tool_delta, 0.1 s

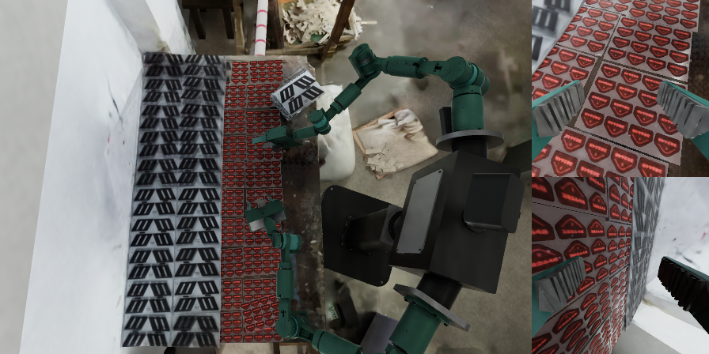R -29 1393 452, -85 53 -4, -53 -85 -2, 80. L -35 1412 201, -22 79 58, 94 1 35, 80. Camera 1471, 0 98 21, 100 0 0

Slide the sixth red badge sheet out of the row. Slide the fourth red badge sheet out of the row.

R499494501500500500500 L492499504500500500500
